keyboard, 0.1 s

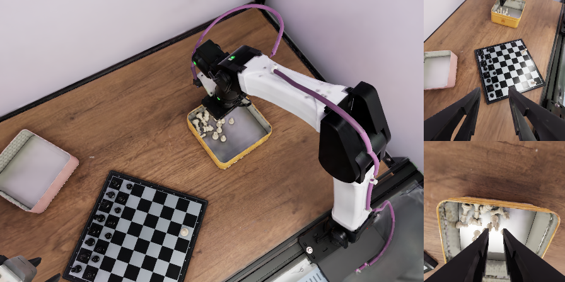R 32 683 344, -10 99 12, 74 -1 67, 21. L -296 547 -54, 38 75 55, 83 -1 -56, 44. Camera 750, 1 94 34, 100 -2 0

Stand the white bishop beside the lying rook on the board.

R> f2 w1 x1 L> x1
